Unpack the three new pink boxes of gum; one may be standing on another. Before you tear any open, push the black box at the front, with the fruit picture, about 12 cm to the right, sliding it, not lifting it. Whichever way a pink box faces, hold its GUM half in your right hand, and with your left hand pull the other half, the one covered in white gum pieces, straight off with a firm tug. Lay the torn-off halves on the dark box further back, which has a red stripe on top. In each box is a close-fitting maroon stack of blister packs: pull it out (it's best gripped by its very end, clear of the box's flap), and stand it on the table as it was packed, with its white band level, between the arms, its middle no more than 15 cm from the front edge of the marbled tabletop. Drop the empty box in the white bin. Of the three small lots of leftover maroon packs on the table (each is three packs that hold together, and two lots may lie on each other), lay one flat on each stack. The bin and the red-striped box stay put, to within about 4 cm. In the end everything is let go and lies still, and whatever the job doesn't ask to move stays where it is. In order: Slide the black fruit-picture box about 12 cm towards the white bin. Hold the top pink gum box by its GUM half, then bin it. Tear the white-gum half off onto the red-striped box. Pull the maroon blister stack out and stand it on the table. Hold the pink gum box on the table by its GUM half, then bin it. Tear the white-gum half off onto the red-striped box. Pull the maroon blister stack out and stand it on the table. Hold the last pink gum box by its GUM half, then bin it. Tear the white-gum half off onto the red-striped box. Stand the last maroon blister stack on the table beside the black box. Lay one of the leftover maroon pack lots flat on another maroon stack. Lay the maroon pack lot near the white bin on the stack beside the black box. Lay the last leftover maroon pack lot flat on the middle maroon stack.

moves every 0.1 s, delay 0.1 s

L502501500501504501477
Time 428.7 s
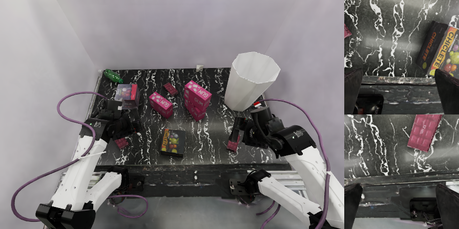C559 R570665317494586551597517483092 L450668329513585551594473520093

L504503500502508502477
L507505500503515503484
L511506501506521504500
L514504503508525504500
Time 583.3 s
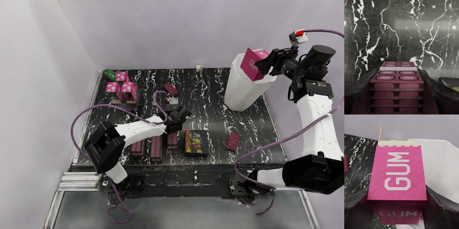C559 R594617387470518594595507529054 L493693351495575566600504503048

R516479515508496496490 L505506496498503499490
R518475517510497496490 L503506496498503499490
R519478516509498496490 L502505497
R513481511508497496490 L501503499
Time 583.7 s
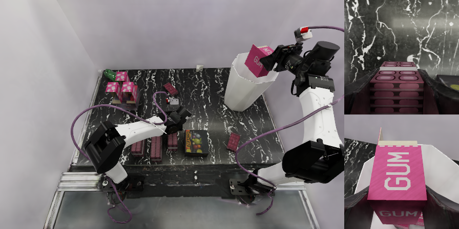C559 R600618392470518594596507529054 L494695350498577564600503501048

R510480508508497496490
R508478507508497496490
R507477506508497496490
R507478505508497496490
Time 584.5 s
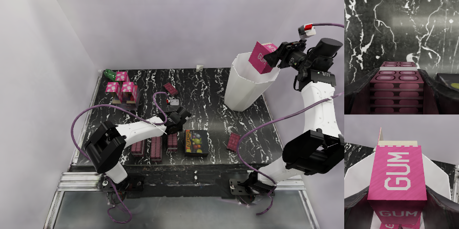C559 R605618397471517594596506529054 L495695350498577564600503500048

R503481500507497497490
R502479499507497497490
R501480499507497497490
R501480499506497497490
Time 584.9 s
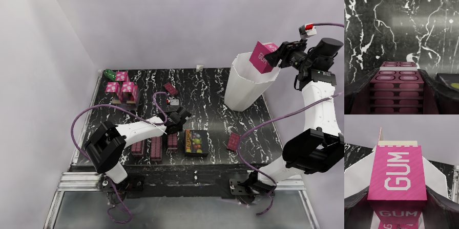C559 R606618397471517594596506529054 L495695350498577564600503500048

R501480499506498497490
R501482499506498497490
R500489499504499497490
R499495499
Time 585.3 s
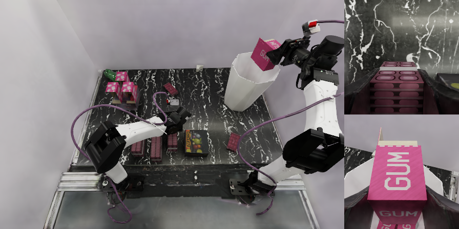C559 R606615397469513594595503530054 L495695350498577564600503500048

R499497499
R499498499
R499498499
hold
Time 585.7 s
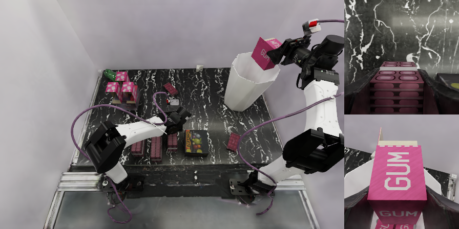C559 R606614397469512594595501531054 L495695350498577564600503500048

hold
L501503499
L502506499
L502510498
L503512498
R500500499500500500531 L502510497501499500517
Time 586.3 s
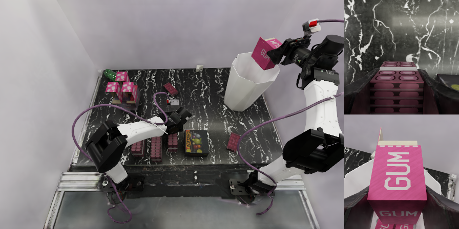C559 R606614397469512594595501531054 L495696350498577564600503500048

R500500499500500501531 L500508496501499500517
R500500499500500501529 L499506497501499500516
L496507496
L494508495
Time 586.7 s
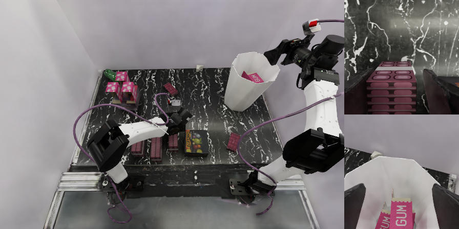C559 R606614397469512594595501531084 L497696351500576565600501499063

L493508494
L494507494
R503496489 L497497500
R506492480 L498488505
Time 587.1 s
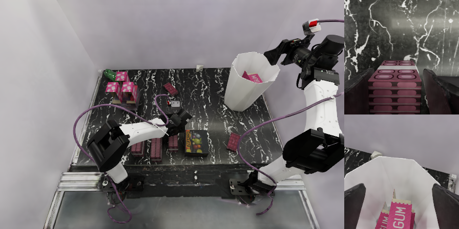C559 R606613397469512594595501531084 L496698350498576565600502500063

R502502469496504499509 L498482508
R496517463491507498509 L499477511
R490530466488508499507 L500476512
R491541470486510498500 L495474510
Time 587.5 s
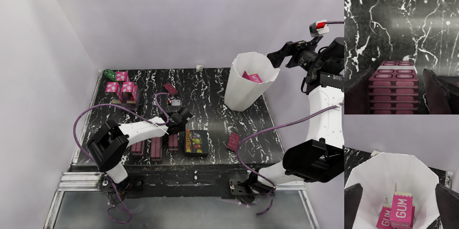C559 R605610387474513596596500527092 L496695352498576565600502501063

R491549474484511498500 L491473507498499501500
R492555474482513498500 L488469506
R497543481485511498500 L491472505
R497541480486511498500 L482469499498498500529
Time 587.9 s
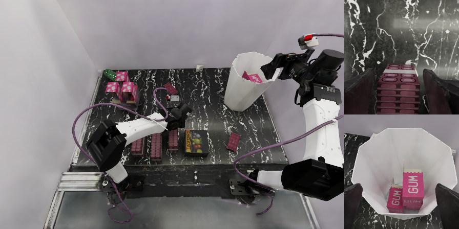C559 R600620378482524595598502518092 L494690354495576565600503504063

R498541478486512498500 L475466494497496500529
R494550473484513498500 L467461491496494499521
R495541479486510499500 L475466493497495498500
R497540479486511499500 L472470491496494498500
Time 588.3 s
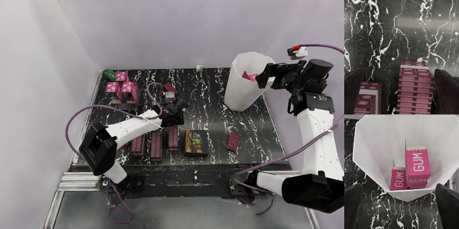C559 R596628371490533594599500510092 L487681353492577564600504509092

R498542478486513500500 L468476487494492498500
R494551473483514500500 L460477485493490498500
R494543478486511501500 L469478488494492497500
R497540478487512500500 L468481487495492497500
